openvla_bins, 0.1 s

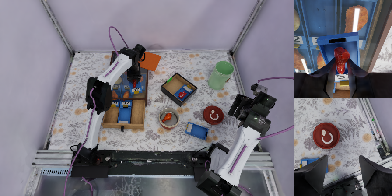R 428 67 814, 32 -20 93, 90 37 -23, 64. L -72 -100 1049, 1 25 97, 100 -3 0, 22. Camera 966, -2 -49 -87

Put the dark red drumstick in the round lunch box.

128 128 128 128 128 128 188 128 128 128 128 128 128 49
